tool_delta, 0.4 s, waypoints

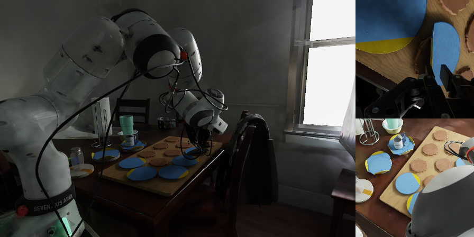R 97 371 1031, -14 84 53, -21 -55 81, 18. Camera 437, -1 21 98, 100 4 0

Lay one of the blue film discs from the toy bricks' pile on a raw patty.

R499498501501500500499
